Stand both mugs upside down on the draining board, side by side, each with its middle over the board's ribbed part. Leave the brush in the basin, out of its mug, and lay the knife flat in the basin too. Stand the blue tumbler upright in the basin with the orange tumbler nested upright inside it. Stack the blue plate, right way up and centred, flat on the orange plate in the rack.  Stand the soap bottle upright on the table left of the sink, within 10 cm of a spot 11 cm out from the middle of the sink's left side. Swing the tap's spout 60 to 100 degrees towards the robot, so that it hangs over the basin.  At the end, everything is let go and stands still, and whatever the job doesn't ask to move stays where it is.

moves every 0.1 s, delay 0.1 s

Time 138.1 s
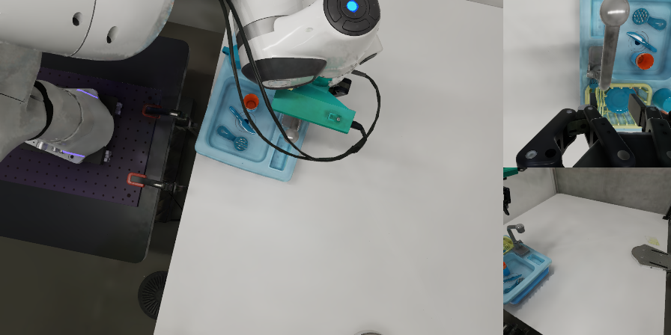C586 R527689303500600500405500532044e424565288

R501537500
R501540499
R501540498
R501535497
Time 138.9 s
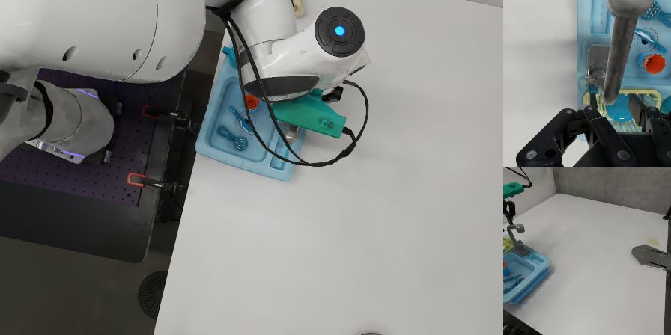C586 R526703304499600502405499531044e432568286

R501507497
R500506498498501500460
R500504500499500500460
R500503500500500500460
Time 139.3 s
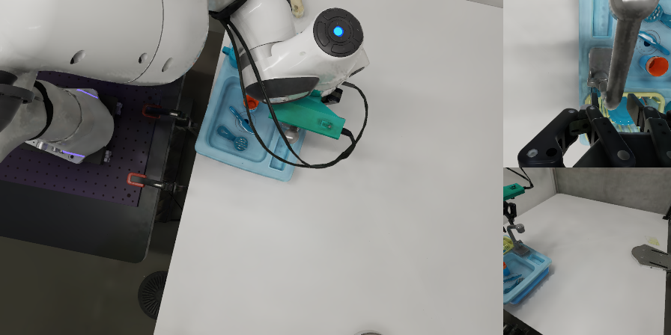C586 R527705303500600500405500531031e433569285

R500501500500500500470
R499502500500504500479
R498505500500508501483
R497505501500520501483
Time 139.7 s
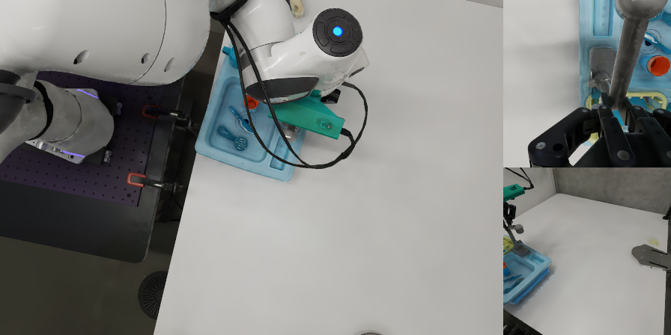C586 R527705303500600500406500533018e434569286

R496505501500530501483
R495504502500538501490
R495504502500542501490
R495504502501544501490
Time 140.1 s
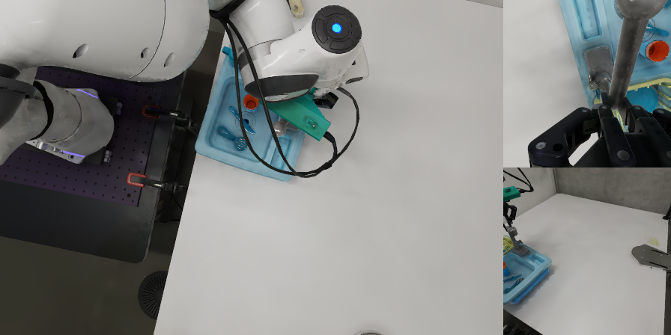C586 R527705303500600499420501560018e434569287

R495504502501545501490
R495504503502545501490
R495504503502546501490
R495504504502546501490
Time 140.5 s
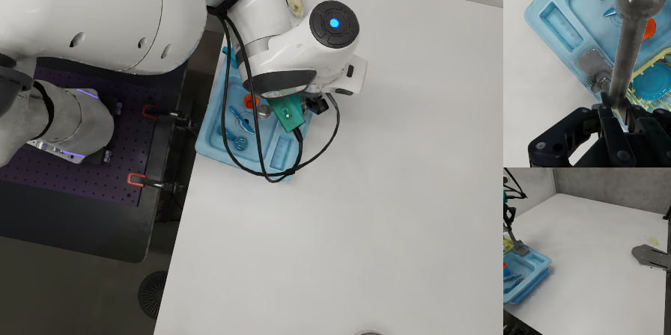C586 R526705304501600498455502589018e433569288

R496504504502546501490
R496504504502540501490
R496504504502534501490
R496504503502523501490
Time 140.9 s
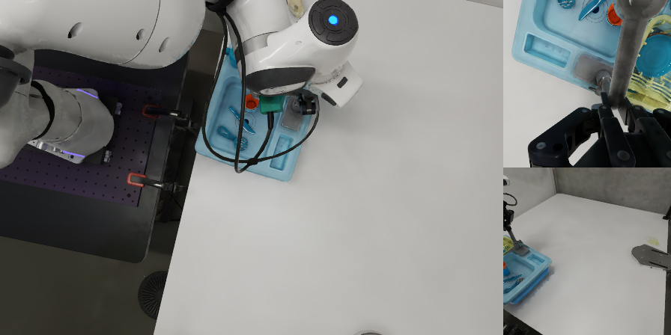C586 R526705305501600498497502600018e433568290

R496504502502513501490
R496504502503506501490
R496504502503503501490
R496504502502502501490
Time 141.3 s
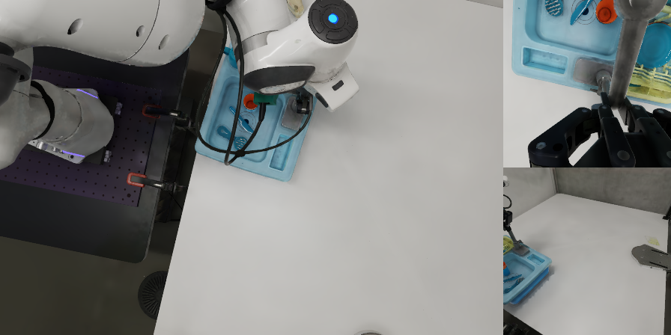C586 R526705305501600498511502599018e433568290

R496505502502502501490
R496505502502502501490
R496505502
R496505502
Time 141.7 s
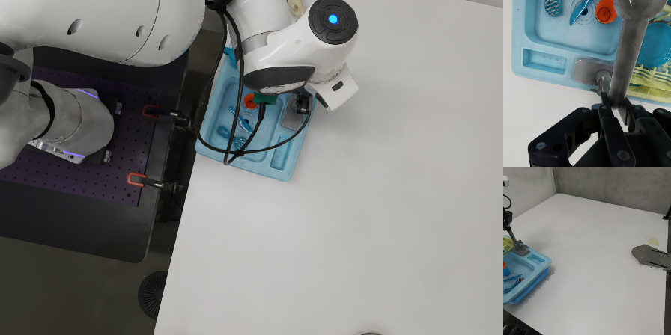C586 R526705305501600498512502599018e433568290

R496505502
R496504502
R496505502
R496505502
R496503502502501501540
R496502502502501501540
R494496502502501501540
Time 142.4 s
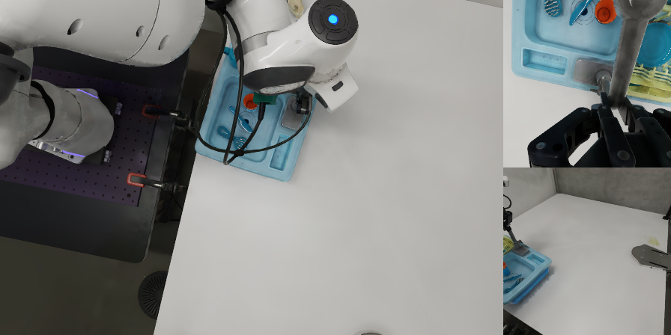C586 R526705305501600498512502599023e433568290

R492489502502501501540
R490473504502501501540
R486458506502501501540
R478441512502500502534
